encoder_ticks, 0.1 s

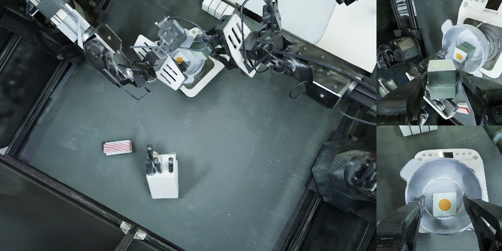R joints -16 5 32 51 60 -117, -54 -108 103, -65 22 -73, 31 95 2, 51. L joints -11 4 18 18 19 70, -78 -48 199, -6 -75 -65, 9 65 -76, 36. Camera 152 27 778, -8 -4 -100, -47 88 0
1870,2104,2416,2629,2734,721,51,1917,2097,2253,2256,2268,2843,36

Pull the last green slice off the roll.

1859,2087,2406,2616,2759,736,51,1915,2095,2254,2264,2265,2841,0
